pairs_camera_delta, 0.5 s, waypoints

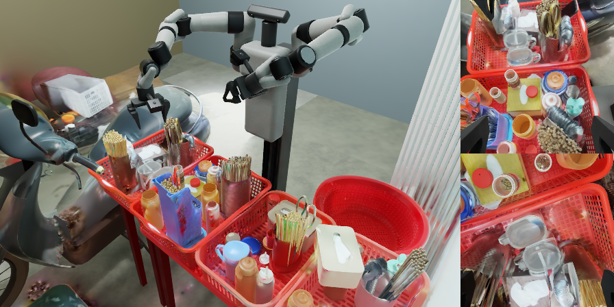R -278 -110 1221, 8 87 48, -88 29 -38, 89. L 14 -181 1076, -57 22 79, 72 -34 61, 73. Camera 983, 0 -83 -56

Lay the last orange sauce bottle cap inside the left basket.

R: position x=-10 y=-10 z=-2 rotation rx=+2.1 ry=+0.9 rz=+2.9 grip=+1 | L: position x=-1 y=+0 z=+0 rotation rx=+0.0 ry=+0.0 rz=+0.1 grip=+1
